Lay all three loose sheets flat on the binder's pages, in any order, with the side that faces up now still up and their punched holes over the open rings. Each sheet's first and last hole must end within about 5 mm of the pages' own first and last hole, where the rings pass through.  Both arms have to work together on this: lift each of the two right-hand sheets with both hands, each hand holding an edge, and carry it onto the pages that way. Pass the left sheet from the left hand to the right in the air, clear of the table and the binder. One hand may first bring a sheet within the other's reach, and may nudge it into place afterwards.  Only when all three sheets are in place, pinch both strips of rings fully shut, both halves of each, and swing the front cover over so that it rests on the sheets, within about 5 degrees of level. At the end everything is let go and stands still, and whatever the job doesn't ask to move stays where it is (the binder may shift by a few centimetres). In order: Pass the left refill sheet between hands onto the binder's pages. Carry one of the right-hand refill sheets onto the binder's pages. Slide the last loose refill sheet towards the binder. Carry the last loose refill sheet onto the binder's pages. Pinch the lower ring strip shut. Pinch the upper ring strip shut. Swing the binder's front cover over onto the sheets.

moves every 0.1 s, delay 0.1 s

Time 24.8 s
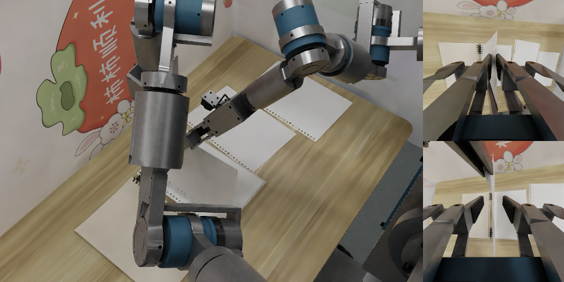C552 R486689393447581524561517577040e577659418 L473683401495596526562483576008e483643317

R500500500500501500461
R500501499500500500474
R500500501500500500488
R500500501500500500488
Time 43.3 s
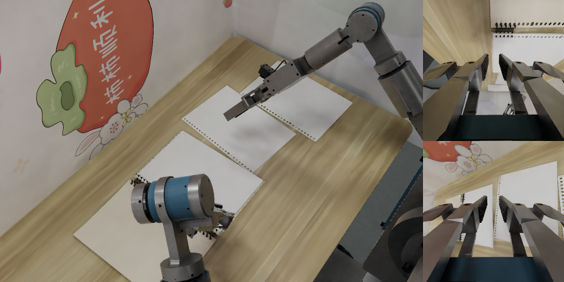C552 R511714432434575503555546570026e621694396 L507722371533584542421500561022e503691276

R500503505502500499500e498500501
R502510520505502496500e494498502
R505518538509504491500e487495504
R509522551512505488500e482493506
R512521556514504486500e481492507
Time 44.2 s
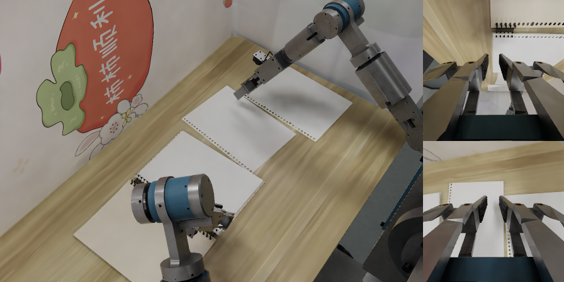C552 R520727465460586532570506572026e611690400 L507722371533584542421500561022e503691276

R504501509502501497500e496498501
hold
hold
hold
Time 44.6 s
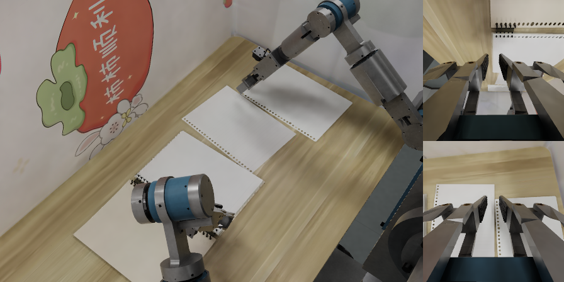C552 R522728470464587535570500571026e609689400 L507722371533584542421500561022e504691277

hold
L502501507501500499500e502500503
L509503523503501497500e506498511
L519506543505503495500e510496522
L528507557506504494500e513493531
L534506564506505494500e516490536
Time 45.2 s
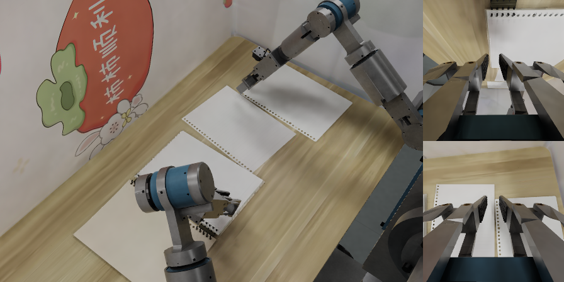C552 R522728470464587535570500571026e609689400 L513725383539580545423501563022e506690282

L537506563506505495500e517488537
L536505557506505495500e516488532
L531503544505504496500e513489525
L520501526503502498500e508493515
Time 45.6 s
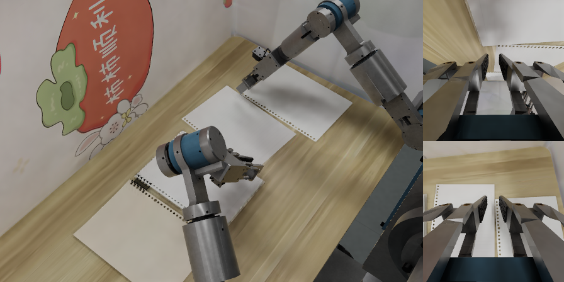C552 R522728469464587535570500571026e609689400 L527728408548573548428501569022e512686295

L508500510e503497506
L501500502
hold
hold
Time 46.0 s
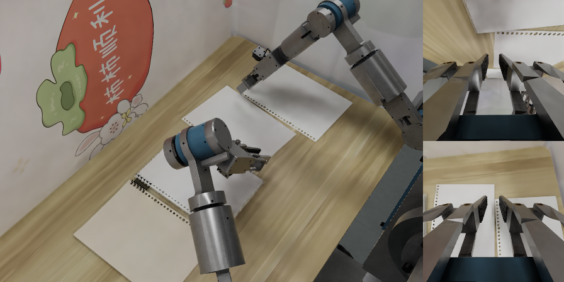C552 R522728469464587535570500571026e609689400 L531727412549572549429501570022e514684299

hold
L500508502e500500500
L499525505500502500500e499499501
L498529504e498499501
L499514501e500500500
L500502500
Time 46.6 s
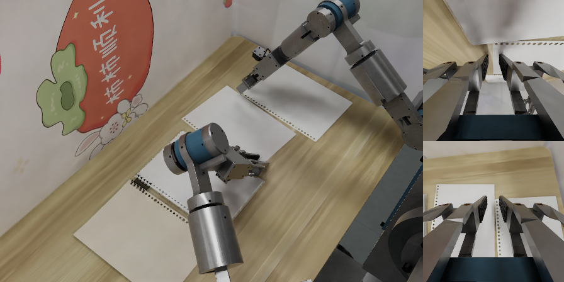C552 R522728469464587535570500571026e609689400 L531736414550572548430501572022e514684299

hold
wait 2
R498509500e504502497
R497526500e508504493
R498530499e510505493
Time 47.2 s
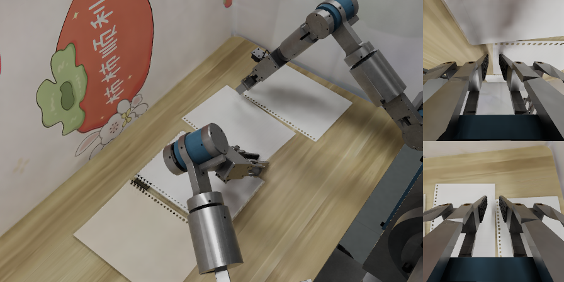C552 R521731470464586536570500571026e609689400 L531736414550572549430501571022e514684299

R499516499e506503496
R500503500
hold
hold
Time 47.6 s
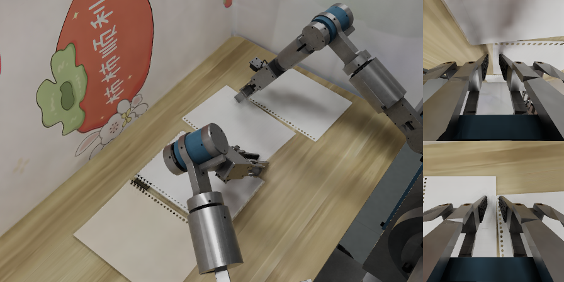C552 R521736469465587535571500571026e611690398 L530736414550572549430501571022e514684299

hold
R500500500500500500475 L500501500500500500478
R500500500500500500475 L499500500500500500478
R500500500500500500487 L500500500500500500488
R500500500500500500493 L500500500500500500493
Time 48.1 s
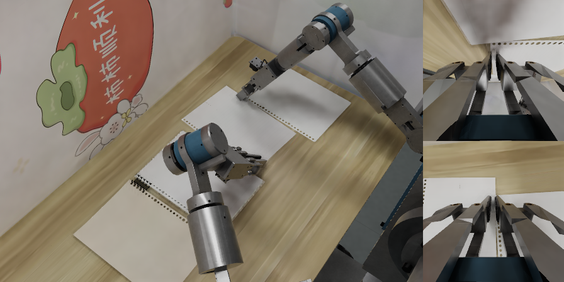C552 R520736469464586535570500571008e611690398 L530735414550572549430500571008e514684299

R500500500500500500493 L500500500500500500493
R500500500500500500493 L500500500500500500493
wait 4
R503496504 L501499503
R505493507 L502498505
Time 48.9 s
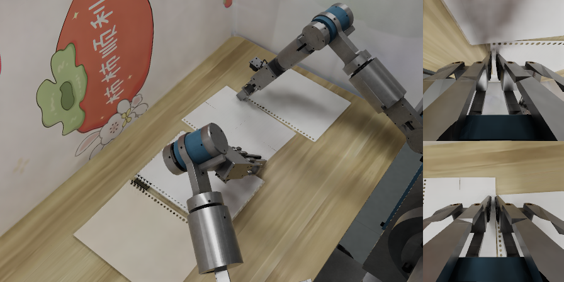C552 R521736470465587535570500571009e611690399 L530736414550572549430500571008e513684299

R506491508 L503497506e483495499
R506490509500501500493e506503518 L503497506500501500493e477495498
R503491506e506503519 L501493502
R502493504 L500487500
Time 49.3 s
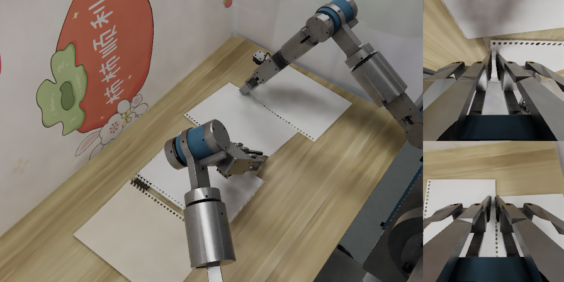C552 R522733472465587535571501570009e612690402 L531734416550572548430501572008e508682299

R500493501 L500485500e481495497
R500494500 L500489500e476494495
R492485489501499500493e496498506 L492484488
R483476477501498500493e489495505 L487475477500498500493
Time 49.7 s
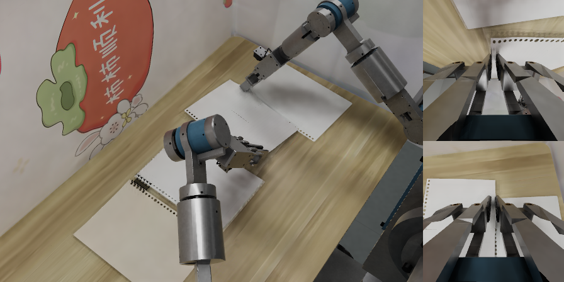C552 R522730472465587535571500570009e611690405 L531728416550572548430500572008e501681298

R479471473500497500493 L484473473500497500493e478504475
R479471472500497500493 L484474473500497500493e474501476
R479470472500497500493 L484474472
R479471472500497500493e482488507 L484473472500498501493
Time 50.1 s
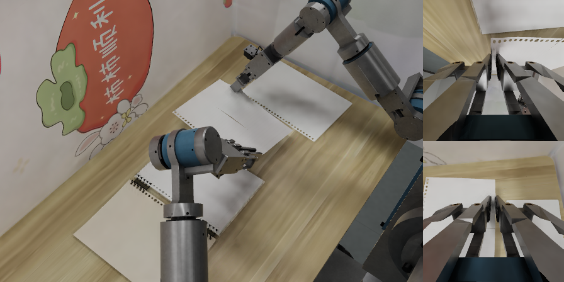C552 R515719461464587534568500573009e604686405 L525717405549571550428501569008e494682289

R479471473e482488511 L485473473500497500493
R479471473501497500493 L484473473
R488482485 L491485484
R496494495 L497496495
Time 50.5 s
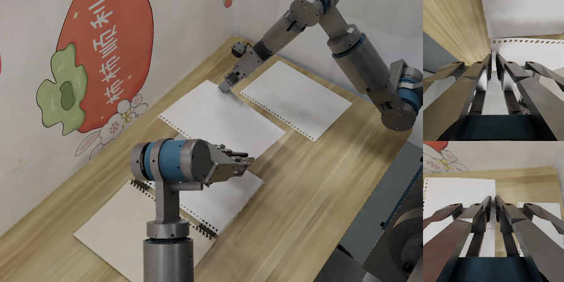C552 R507707450462586533566500575009e596681407 L519706394547571552426500567008e489682283

hold
hold
hold
hold
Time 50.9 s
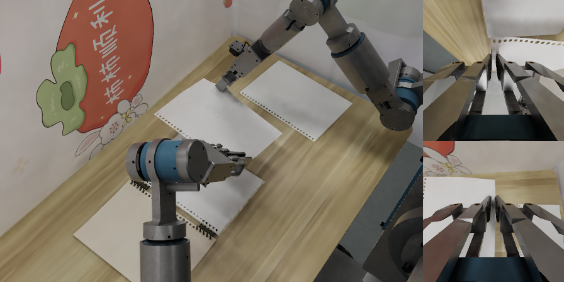C552 R506706449462586533566500575009e596680406 L518705394547571552426500567008e488681282

hold
R497503496 L498503496500499500493
R494506492 L496506492
R493507489500499500493e503502508 L495508490
R492506489e503502512 L494507490500499500493
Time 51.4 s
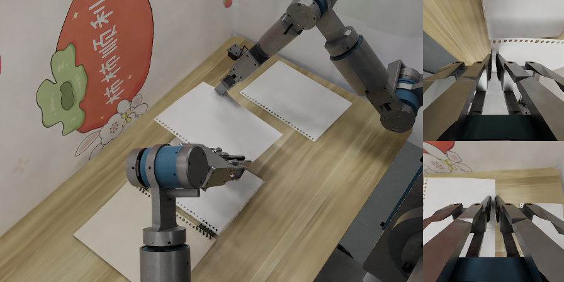C552 R505708447462586533566500575009e596680406 L517707392547572552425500567008e489683280

R493507491500498500493 L494507490
R493507490 L495507490500499501493e507507490
R493506490 L495507490e507507491
R495504494e501500511 L497505493
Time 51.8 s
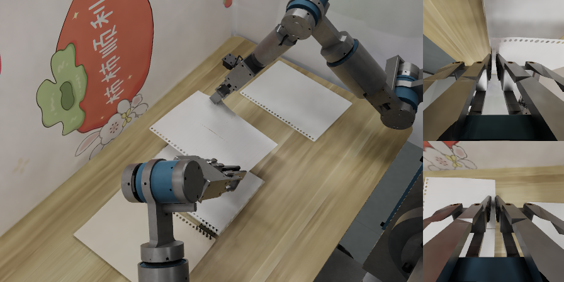C552 R502711443462587532565500576009e596681408 L515709387546572553425500566008e490685276

R496505494500499500493e502501515 L497506494500499499493
R495508495 L495508493
R494510492 L495510492
R494509491500499500493 L495510492500499500493
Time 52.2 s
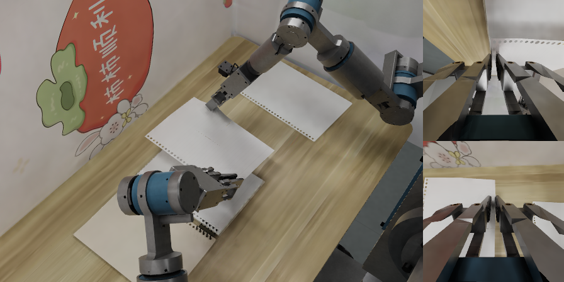C552 R499713440461587532564500577009e596681410 L513712385545572553424500565008e491686272

R494509491e502501507 L495510491
R494510491e502500509 L495510491
R494509493500498500493 L496509492500499501493
R496506494 L497507494
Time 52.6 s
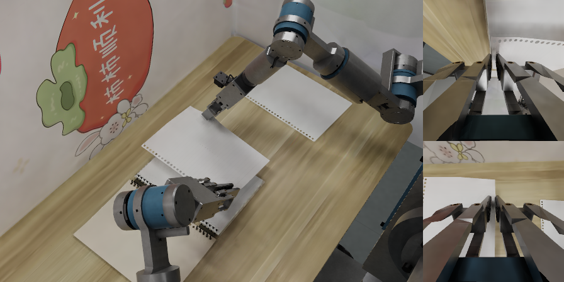C552 R497717436461586532563500578009e597681411 L512716381545572554423500564008e492688268

R497506495 L498507495
R497508495 L498508496
R497508496e501500509 L497508496
R497507496e501499511 L498507496
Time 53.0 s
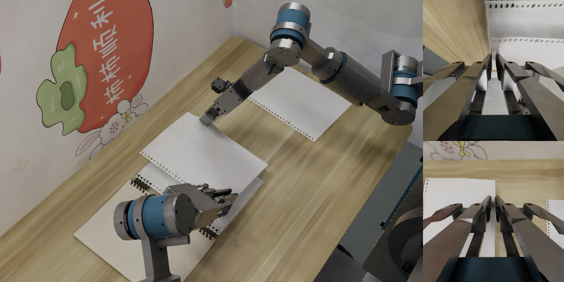C552 R496720434461587531562500578009e597682411 L511719379544572554423500563008e493689265

R497506497 L498506496
R497505497 L498506497500499500493
R498505497500499500493 L498506497
R498505497 L499505497
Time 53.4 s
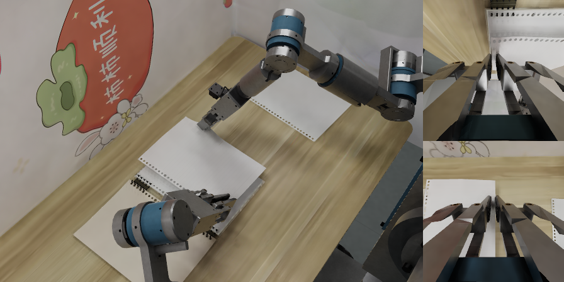C552 R494723432460586531562500578009e597681413 L510722378544572555422500563008e494690263

R498504498e500499508 L499504497
R498504498e500498510 L499504498
R499503499 L499503498
R499503498 L499503498
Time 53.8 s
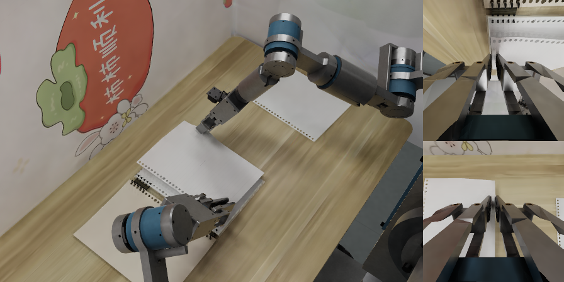C552 R494724431460586531562500579009e597681414 L509724377543572554422500563008e494690261

R499503498 L499503499
R499502499 L499503499
R499502499e500498508 L499502499
R499502499e500498509 L499502499
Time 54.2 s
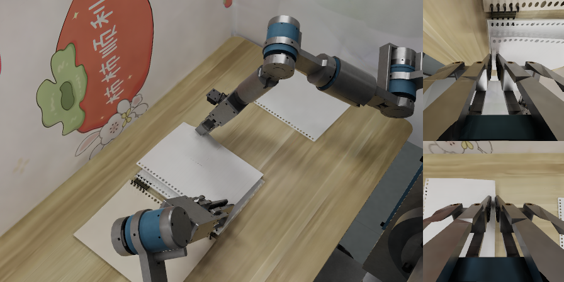C552 R493726430460586531562500579009e598681415 L509725376543572554422500563008e494690260

R499502499 L499502499
R499502499 L500502498
R499502499 L500502499
R499502498 L499502499
